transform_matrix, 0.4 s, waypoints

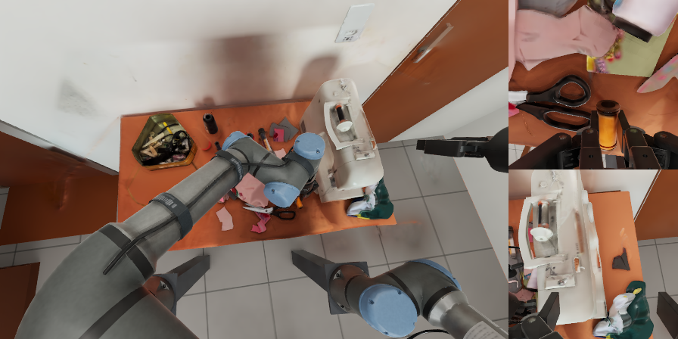R 376 -412 421, 46 0 -89, -1 -100 -1, 88. L 320 -184 62, -30 -9 -95, 27 -96 1, 18. Camera 223 1 806, 28 -4 -96, -5 -100 2
right matrix: 0.885 -0.013 0.465 0.376 -0.017 -1.000 0.004 -0.412 0.465 -0.011 -0.885 0.421; gripper: 0.088
left matrix: 0.917 0.267 -0.295 0.320 0.252 -0.964 -0.088 -0.184 -0.308 0.007 -0.951 0.062; gripper: 0.018

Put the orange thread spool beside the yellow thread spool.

left matrix: 0.946 0.178 -0.270 0.355 0.170 -0.984 -0.054 -0.028 -0.275 0.005 -0.961 0.071; gripper: 0.000
